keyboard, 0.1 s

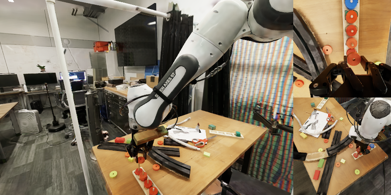R -39 418 506, 0 100 -1, -87 0 -49, 35. Camera 518, -1 24 97, 100 3 0

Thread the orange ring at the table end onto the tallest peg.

> x35
